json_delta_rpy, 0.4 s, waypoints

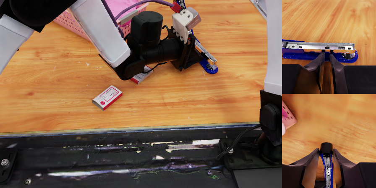R 497 -187 120, 46 16 -87, 29 -96 -3, 28. L 302 -224 25, 34 -94 -11, -94 -34 2, 8. Camera -218 -27 437, 68 -4 -74, -6 -100 0

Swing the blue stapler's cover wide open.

{"right": {"position": {"x": 21.1, "y": 4.1, "z": -46.3}, "rotation": {"roll": -1.6, "pitch": 0.1, "yaw": -0.6}, "grip": 0.23}, "left": {"position": {"x": -1.1, "y": 4.0, "z": -8.7}, "rotation": {"roll": 1.7, "pitch": 1.0, "yaw": -0.4}, "grip": 0.09}}
